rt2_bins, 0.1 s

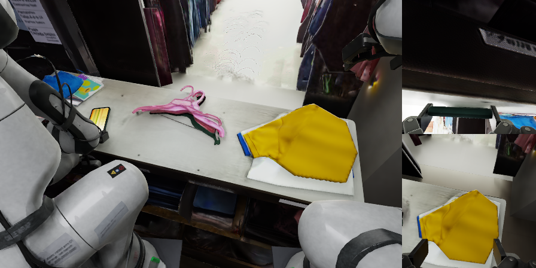R 353 -303 948, 49 -3 -87, -1 -100 3, 90. L 457 517 558, 85 10 -52, -14 99 -3, 81. Camera -111 15 1259, 64 8 -77, 8 -100 -4

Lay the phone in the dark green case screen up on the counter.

0 128 128 128 128 128 128 0 128 128 128 128 128 129 138
